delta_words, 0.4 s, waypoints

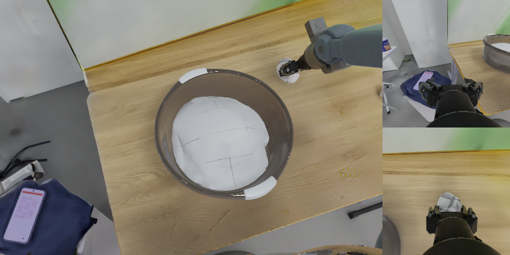R 322 907 623, -11 93 36, 95 0 31, 61. L -318 812 66, -9 59 80, 99 3 10, 103. Camera 948, 0 91 42, 100 0 0

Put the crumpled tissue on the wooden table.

R up 8 tipaway 0 open 42
